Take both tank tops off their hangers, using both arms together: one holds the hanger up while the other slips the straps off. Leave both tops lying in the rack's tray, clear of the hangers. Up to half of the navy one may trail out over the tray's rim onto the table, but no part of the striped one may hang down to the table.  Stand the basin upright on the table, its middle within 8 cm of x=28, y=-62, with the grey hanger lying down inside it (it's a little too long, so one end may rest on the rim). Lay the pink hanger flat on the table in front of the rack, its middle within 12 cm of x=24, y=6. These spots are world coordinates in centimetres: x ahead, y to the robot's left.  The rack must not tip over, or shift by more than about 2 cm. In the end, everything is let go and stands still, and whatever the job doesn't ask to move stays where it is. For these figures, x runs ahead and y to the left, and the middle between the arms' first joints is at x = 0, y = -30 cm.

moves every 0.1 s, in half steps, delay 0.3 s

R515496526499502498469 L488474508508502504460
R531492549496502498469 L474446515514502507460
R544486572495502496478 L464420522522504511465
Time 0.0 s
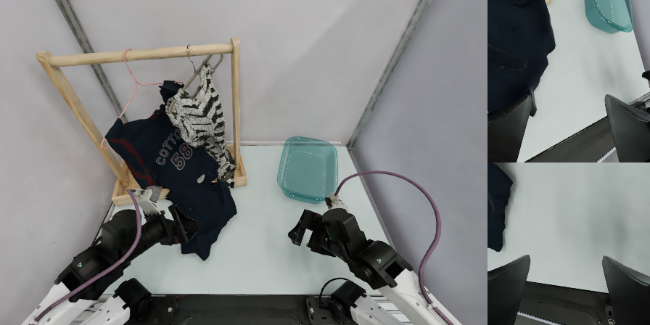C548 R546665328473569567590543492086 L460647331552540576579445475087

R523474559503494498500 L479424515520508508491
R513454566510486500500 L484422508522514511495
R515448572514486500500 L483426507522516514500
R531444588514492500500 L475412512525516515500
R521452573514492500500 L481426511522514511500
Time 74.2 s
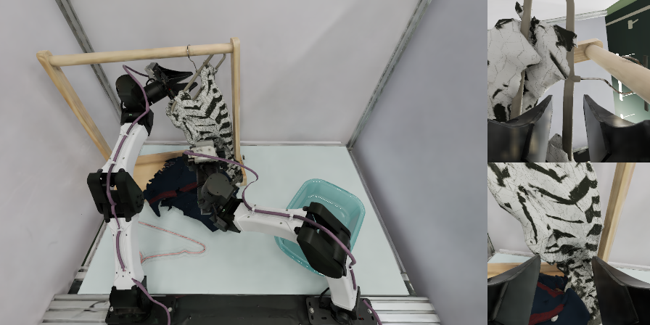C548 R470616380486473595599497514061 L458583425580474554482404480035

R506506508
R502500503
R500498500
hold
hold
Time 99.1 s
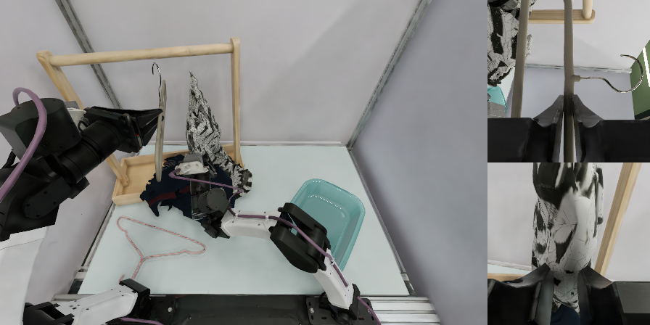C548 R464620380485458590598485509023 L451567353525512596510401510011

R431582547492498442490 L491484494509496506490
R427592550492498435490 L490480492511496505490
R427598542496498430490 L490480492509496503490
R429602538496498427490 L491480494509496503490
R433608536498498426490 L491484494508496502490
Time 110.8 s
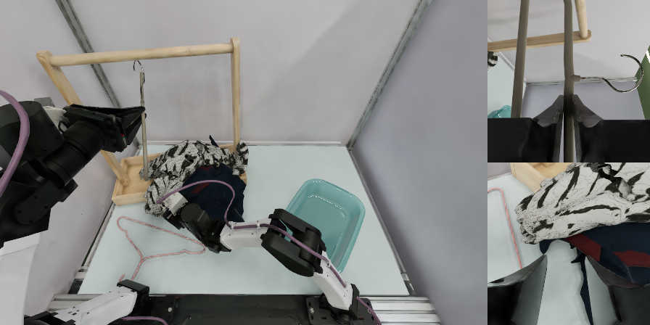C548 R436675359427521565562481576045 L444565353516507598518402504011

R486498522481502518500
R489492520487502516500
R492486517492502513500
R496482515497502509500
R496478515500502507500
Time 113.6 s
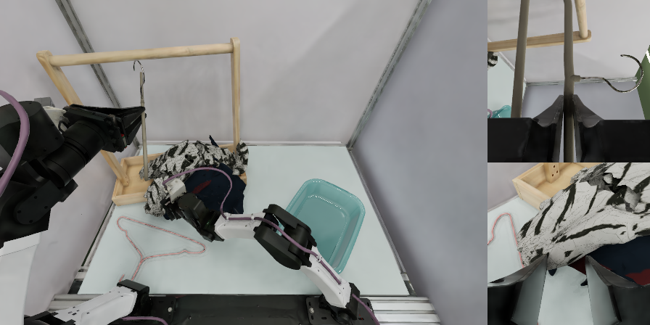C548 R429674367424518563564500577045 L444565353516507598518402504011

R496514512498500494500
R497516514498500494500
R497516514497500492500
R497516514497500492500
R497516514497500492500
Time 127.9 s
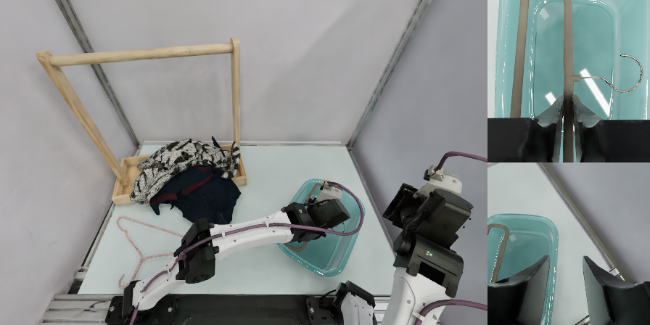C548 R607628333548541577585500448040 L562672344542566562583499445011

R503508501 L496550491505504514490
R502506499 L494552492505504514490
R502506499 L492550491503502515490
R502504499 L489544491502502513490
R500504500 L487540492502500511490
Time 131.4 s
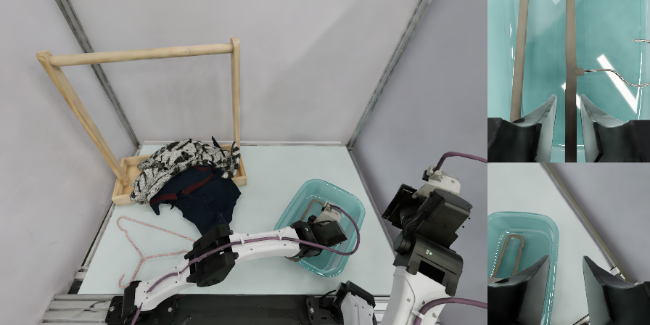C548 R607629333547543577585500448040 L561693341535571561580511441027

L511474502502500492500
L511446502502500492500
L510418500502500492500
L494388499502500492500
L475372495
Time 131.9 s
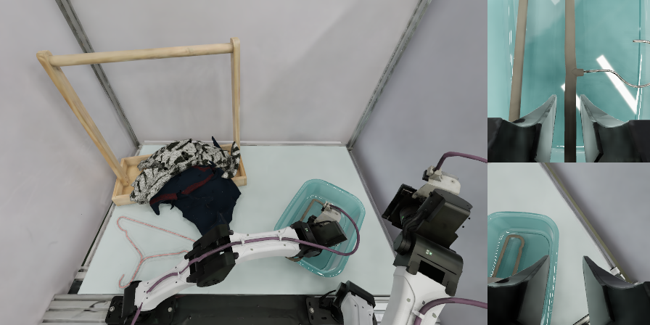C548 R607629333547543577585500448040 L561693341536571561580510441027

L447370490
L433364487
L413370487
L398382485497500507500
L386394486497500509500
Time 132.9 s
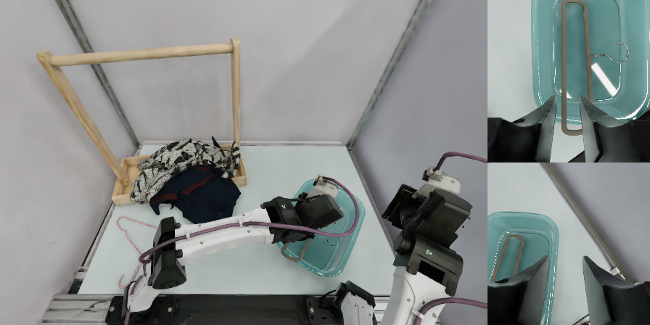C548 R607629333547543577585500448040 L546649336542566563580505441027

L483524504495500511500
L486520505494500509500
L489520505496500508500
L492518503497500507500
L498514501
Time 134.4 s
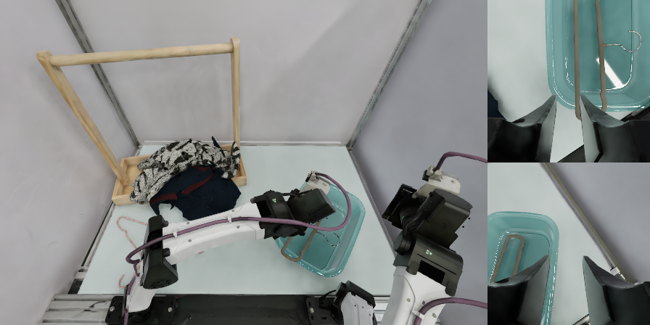C548 R607629333547543577585500448040 L540649336538569561580508441027

L503494501
L503494501
L503494501
L503494501
L503494501
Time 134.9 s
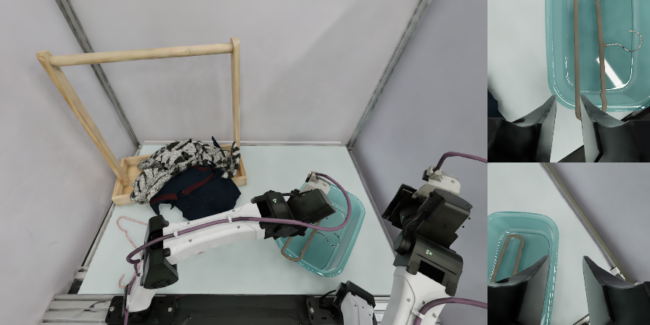C548 R607629333547543577585500448040 L540649336538569561580509441027

L501494502
L501494502
L501494502
L503494501
L500494500
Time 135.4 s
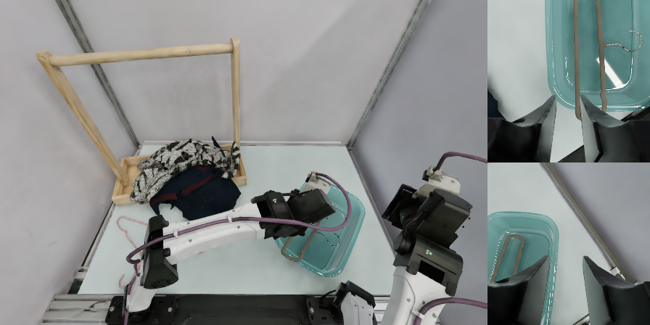C548 R607629333547543577585500448040 L540649336538569561580508441027

L500494500
L500494500
L500496500
L500496500
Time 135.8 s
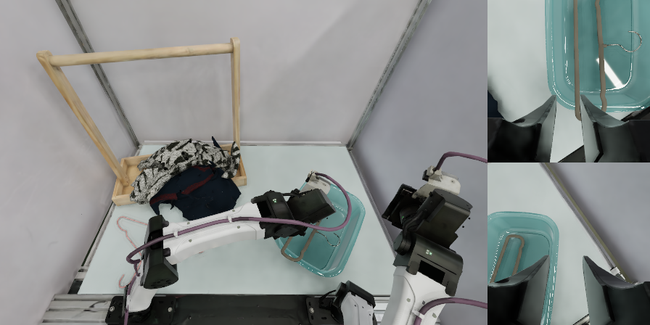C548 R607629333547543577585500448040 L540649336538569561580508441027

L500496500
L500496500
done
